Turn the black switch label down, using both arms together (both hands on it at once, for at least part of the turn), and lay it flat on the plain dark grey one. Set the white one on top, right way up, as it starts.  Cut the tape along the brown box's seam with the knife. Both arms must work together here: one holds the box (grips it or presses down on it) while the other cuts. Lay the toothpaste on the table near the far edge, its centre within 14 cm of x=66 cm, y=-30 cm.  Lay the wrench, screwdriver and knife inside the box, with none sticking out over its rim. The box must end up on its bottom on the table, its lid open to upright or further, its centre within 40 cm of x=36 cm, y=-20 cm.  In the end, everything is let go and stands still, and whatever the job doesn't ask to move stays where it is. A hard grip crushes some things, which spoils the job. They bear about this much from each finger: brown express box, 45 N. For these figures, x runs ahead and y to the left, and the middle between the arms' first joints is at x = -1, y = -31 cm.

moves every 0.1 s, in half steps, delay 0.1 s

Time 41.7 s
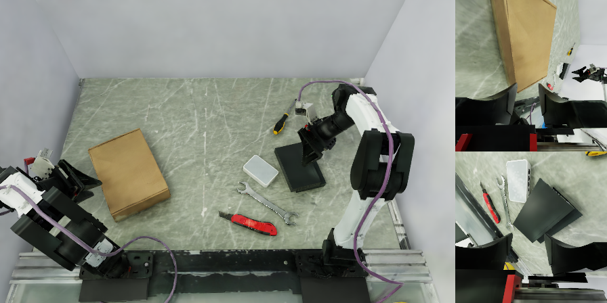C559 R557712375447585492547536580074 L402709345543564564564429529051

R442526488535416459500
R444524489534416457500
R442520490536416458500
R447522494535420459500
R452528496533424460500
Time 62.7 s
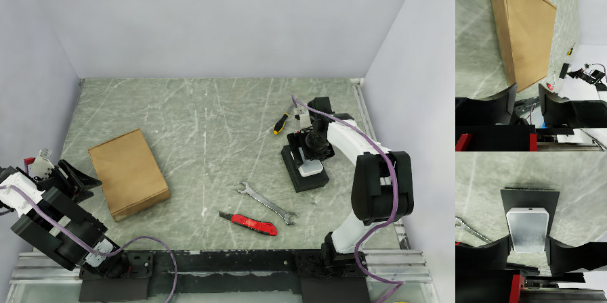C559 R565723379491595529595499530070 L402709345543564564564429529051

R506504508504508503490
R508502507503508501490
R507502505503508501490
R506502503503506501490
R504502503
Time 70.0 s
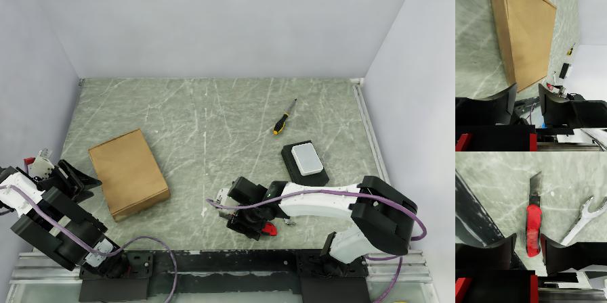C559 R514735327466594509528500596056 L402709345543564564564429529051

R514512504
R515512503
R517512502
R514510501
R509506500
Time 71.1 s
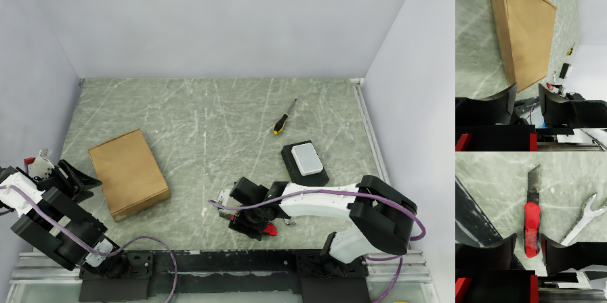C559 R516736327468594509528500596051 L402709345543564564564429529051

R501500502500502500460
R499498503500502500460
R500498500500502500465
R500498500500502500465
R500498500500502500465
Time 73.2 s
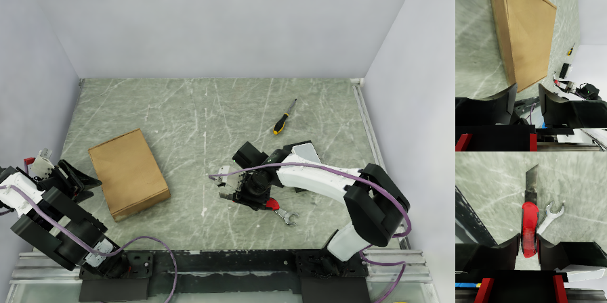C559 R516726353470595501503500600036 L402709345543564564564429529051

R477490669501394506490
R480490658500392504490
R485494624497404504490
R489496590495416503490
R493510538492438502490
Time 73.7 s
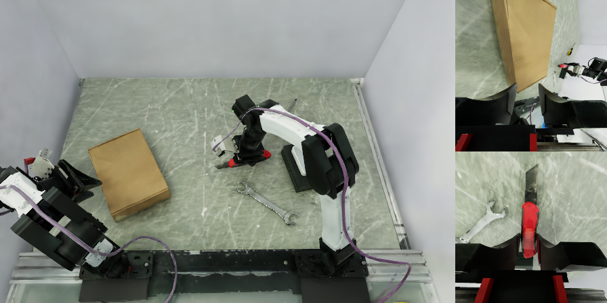C559 R513728383472595491459496591036 L402709345543564564564429529051

R495522507490456503490
R497530486490472503490
R494530485491482505490
R493530488492488506490
R494534485492492506490
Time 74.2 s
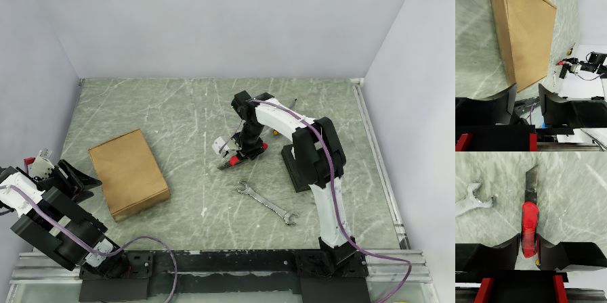C559 R513732385475596485444498583036 L402709345543564564564429529051

R495528487491494505490
R495520487493494504490
R493510490494496506490
R493506490494496506490
R493506488494496506490
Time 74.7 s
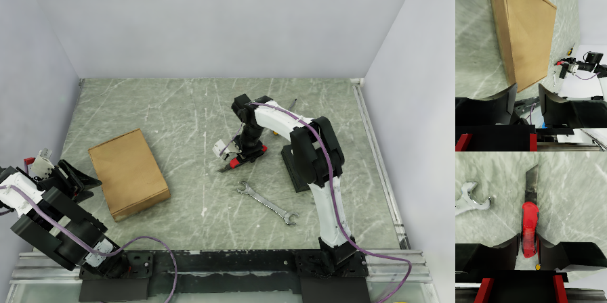C559 R513735385474595484444498583036 L402709345543564564564429529051

R495506487493496504490
R495506487493496504490
R499504489495496503490
R500504491
R502502495
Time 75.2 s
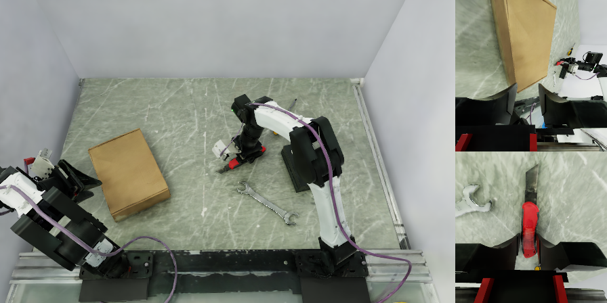C559 R512735384472594482442498581036 L402709345543564564564429529051

R503502496
R504500498
R504500498
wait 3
R502500499499502498516
R502500499499502498516
R500500500499502498515
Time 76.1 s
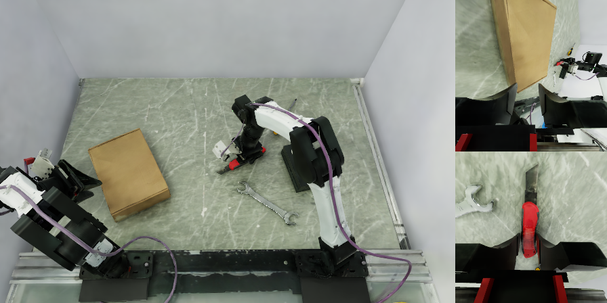C559 R512735383472594481442499581049 L402709345543564564564429529051

hold
hold
hold
R499498503
R497498504
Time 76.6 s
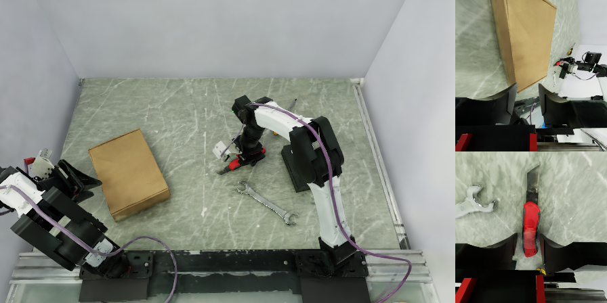C559 R512736383473594480442500581051 L402709345543564564564429529051

R498496505
R498496505
R498496505
R498496505
R498496505
R497490504
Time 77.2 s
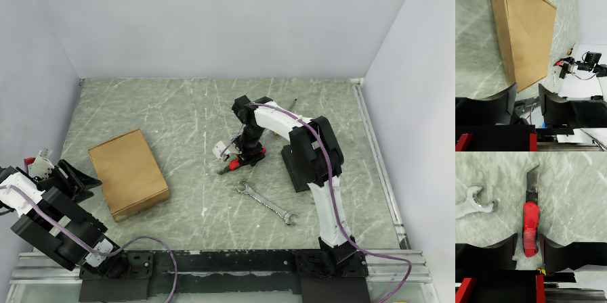C559 R512736383473594480442500582051 L402709345543564564564429529051

R499482503
R501452502
R500422500
R486388499499514503500
R470364495497530506500
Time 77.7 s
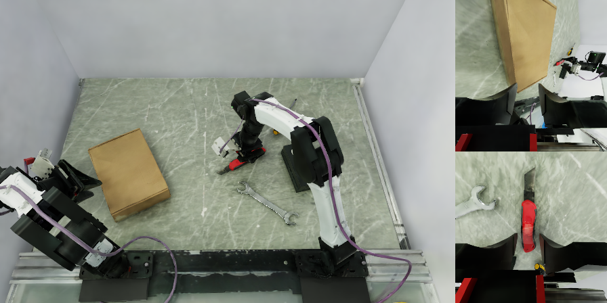C559 R511729385472594481443500582051 L402709345543564564564429529051

R448350487490552512500
R430346479483570516500
R413380465475576520500
R406422455466578521500
R397476451452582521500
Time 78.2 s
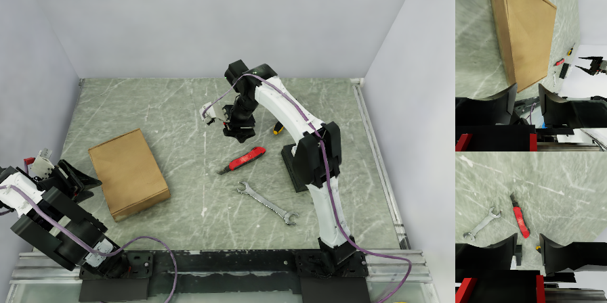C559 R500701388458590493477496597051 L402709345543564564564429529051

R388500456447586524500
R373500461444588527500
R358488467446588535500
R348482470444586539500
R342482471442584540500
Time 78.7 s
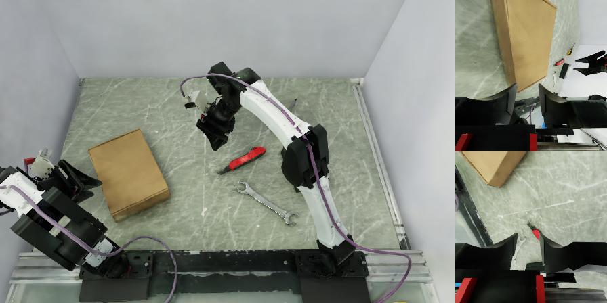C559 R482702383444583492527527592051 L402709345543564564564429529051

R343492466435578539500
R345506460428574539500
R350522458424566536500
R357528461424560536500
R381520473440546532500
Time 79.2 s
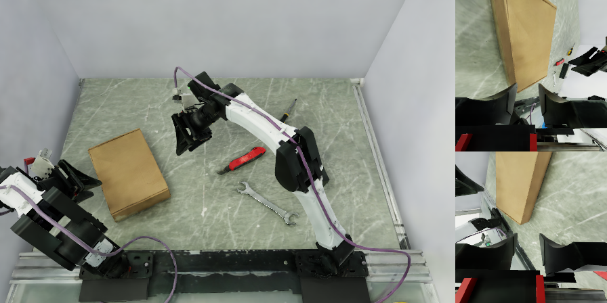C559 R458707375427568490556567549051 L402709345543564564564429529051

R406510480454534529500
R437492493476520522500
R458484498490510519500
R472484499499502514500
R479492495502498512500
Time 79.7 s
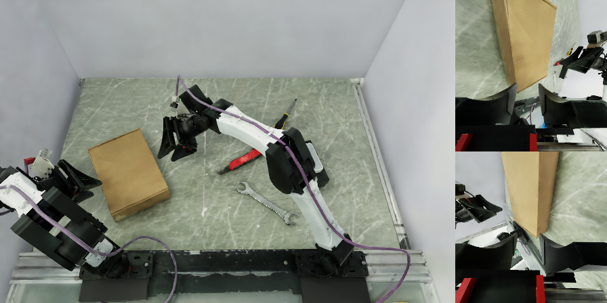C559 R451709375421561490556577530051 L402709345543564564564429529051

R483496493503496510500
R485496492503496510500
R487498493505496509500
R490498494504496507500
R495494498503498505500
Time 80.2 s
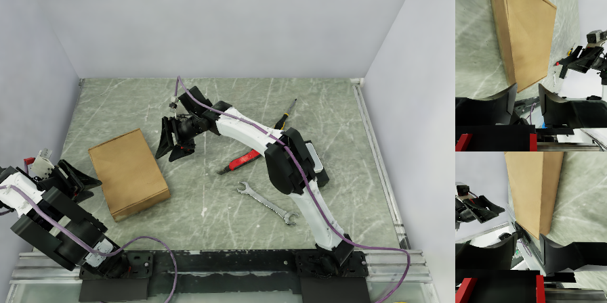C559 R450710373420559489554579530051 L402709345543564564564429529051

R496488502
R499490503
R501492502
R503492501
R503494501
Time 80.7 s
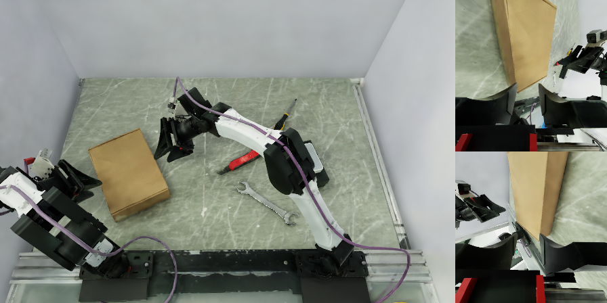C559 R449709374419557489552579531051 L402709345543564564564429529051

R503494501
R503494501
R503494501
R503494501
R503494501
R503494501
R503494501
R503494501
R504506498502500499460 L503516501501502502500
R505518497502500499460 L504530503
R504546491503498501460 L507558501
R503568489503498501487 L509580500
R498574492506498503494 L503584501
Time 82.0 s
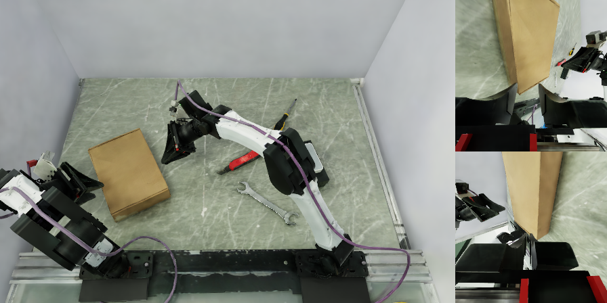C559 R451715372421559488554579529000 L403715344543564564563428529051

R492566498507498505500 L497578504
R486542503509498509500 L490550507504500507500
R483538507508498507500 L490540507505500509500
R484546504507498505500 L490536507504500507500
R489548501 L496530505
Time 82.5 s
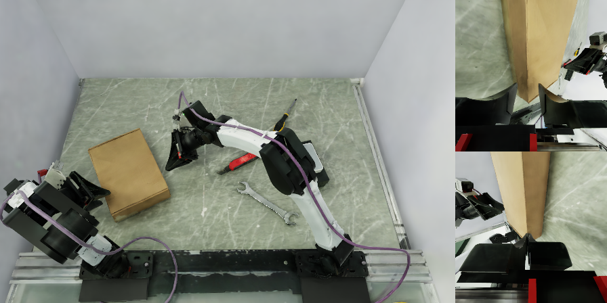C559 R451721372419557489552579531000 L403725345542564564564429529051

R492550498 L499522503
R494548497 L501512502
R487546493 L509508504
R482546487 L517506507
R482546487 L520506508
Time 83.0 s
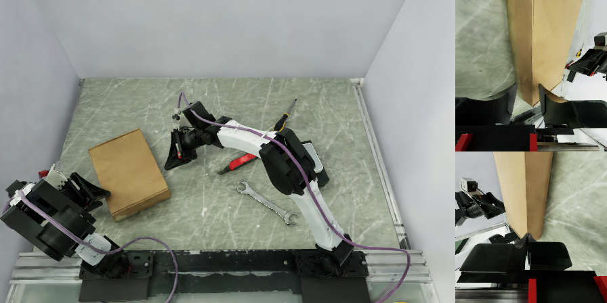C559 R450721372418556490551580532000 L403727345542564565564429529051

R479548486 L520504508
R479548491 L520504508
R478548493 L520504508
R477544494 L521504509
R478540501 L514504506
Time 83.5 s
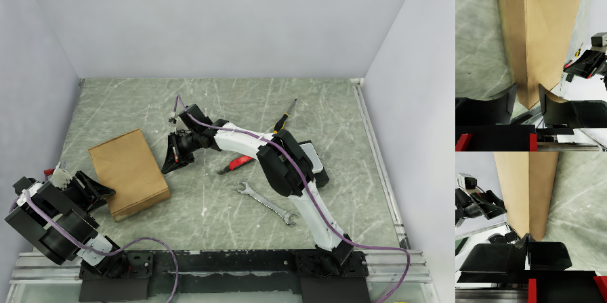C559 R448722369418557488551580532000 L406727347543563565564428528051

R479536502 L512504505
R477536503 L512504505
R477536503 L512504505
R477536503 L513504502
R479536502 L513504500
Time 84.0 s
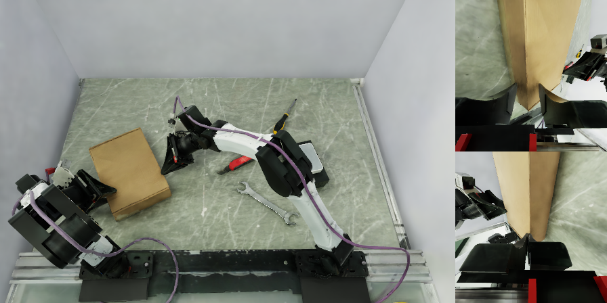C559 R448722368419557488551580531000 L406727348541564565564429529051

R479536502 L513504500
R479536502 L513504500
R479536502 L513506500
R481538499 L512506498
R484538495 L515506494
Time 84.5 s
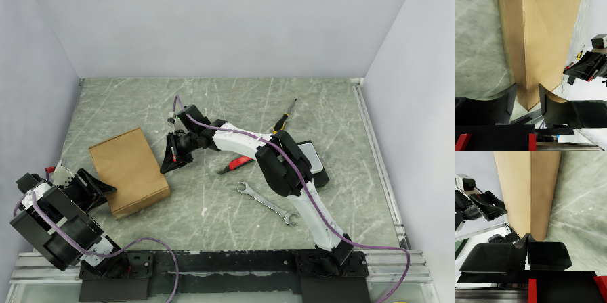C559 R447722370418556489551580531000 L406727349539564566566431529052

R487538493 L515506494497504495500
R487538493 L515506494497504495500
R487538493 L517506493497504495500
R487538493 L515506494497504495500
R487538493 L515506494497504495500
R487538493 L515506494497504495500
R487538493 L515506494497504495500
R487538493 L515506494497504495500
R487538493 L517500493496502497500
R487538493 L520494494
R487538493 L520490496497502499500
R487538493 L520486496497500499500
R490538494 L521476498496498497500
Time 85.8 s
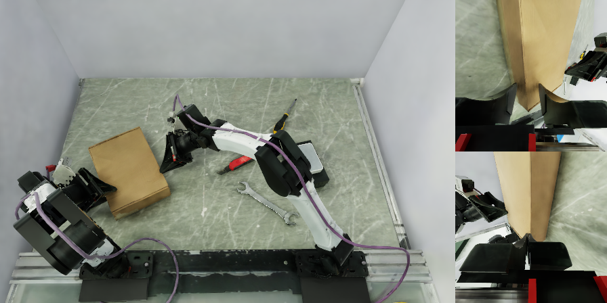C559 R446722370418556489551580531000 L406727349536567565570434529052

R493538495 L525468500498496496500
R498538496 L528462501498496496500
R500540496 L530456502499496494500
R510540497499498494500 L526458502498494496500
R516542500498500492500 L521458505497492499500
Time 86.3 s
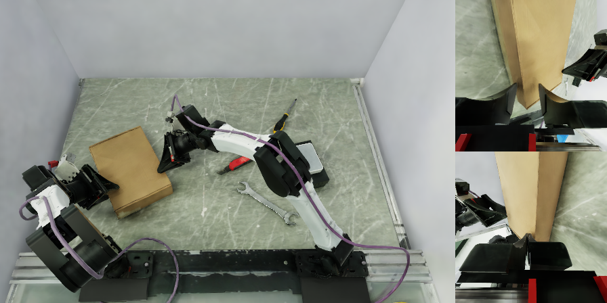C559 R445722370417554490549581533000 L409722349533569565573438529052

R522544504497500490500 L518452508497492504500
R526544506499500489500 L517446511499490507500
R532548508499500489500 L518436517498488510500
R537550510498500488500 L520428521500488513500
R540554511498500488500 L527424524500488513500
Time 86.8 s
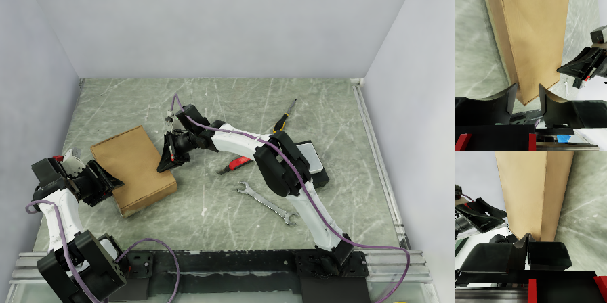C559 R445721370416552489547582533000 L414716350525572564577445532052

R541558510500502487500 L530426527502486512500
R542562507499502485500 L534428529503484510500
R544568506500502484500 L537430530505484509500
R543572504500502482500 L541430535506486506500
R545576503501502481500 L547432536506486506500
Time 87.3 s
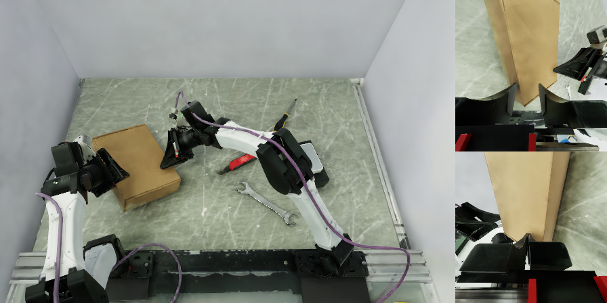C559 R448720373414550488544584532000 L420705353510576564584459535052

R542582502500502479500 L552434538507486505500
R542586498500502479500 L555436539507486505500
R538590495502502478500 L556442541507486505500
R536596492502502478500 L556450541505486504500
R535602488501500477500 L558456541503486505500
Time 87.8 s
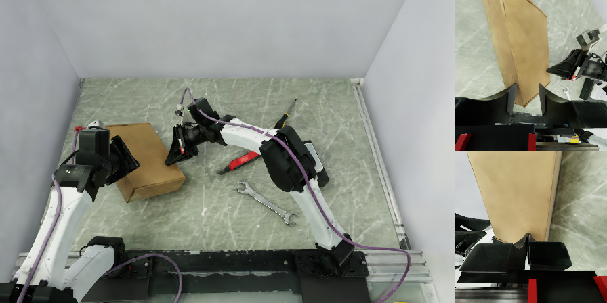C559 R452720376414549489544584532000 L429696358498575566588470536052

R534606487501500477500 L561458542505486504500
R534608487501500477500 L566464542505486504500
R535608486498500476500 L568468543506488503500
R541602487498500476500 L568476543505488504500
R545596487498498476500 L567484541503488505500
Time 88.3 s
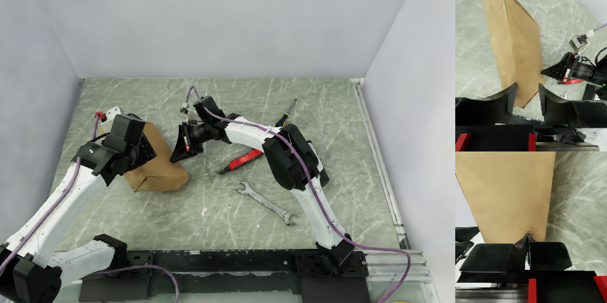C559 R455721380413549490544584532000 L439690364489572568590478538052

R550588487498498476500 L560494536501490506500
R551580484497498477500 L546504527499490507500
R546574480495498478500 L526512515497490506500
R544562476491496480500 L516522509490490507500
R541548476491496482500 L512524505490492510500
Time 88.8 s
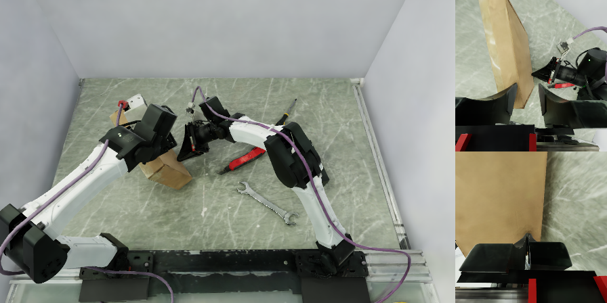C559 R460726382416553494548580535000 L450687371485568572590479539051

R542538477490496485500 L511526503488494511500
R538534477489496488500 L501526497488494511500
R536526478490496490500 L497526495486494512500
R536518483491496491500 L497528495486494512500
R538512486491496491500 L501528497487496514500
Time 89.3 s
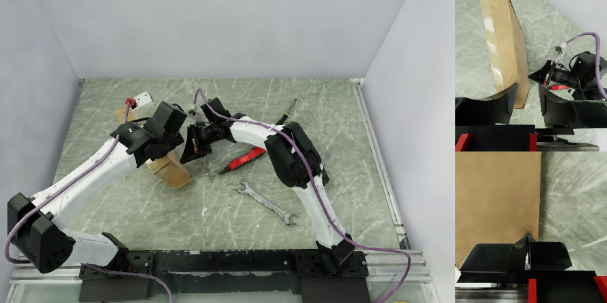C559 R462728382418556492551579534000 L454686373483567572589479540051

R539508488492496493500 L500528496486496516500
R535504488493496495500 L494528492485496515500
R527502488494496497500 L490528490485496515500
R526500489494496497500 L484528486484496513500
R524500490495498498500 L481526485484496513500
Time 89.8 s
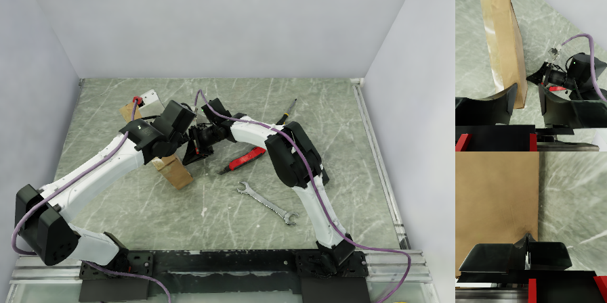C559 R463729381419558491552578534000 L456687374482566573589480540051

R523498492495498498500 L481526485484498513500
R521498493 L480526484484498513500
R520496494 L480526484484498513500
R514490497 L480526484486498512500
R509486500 L480526484486498512500
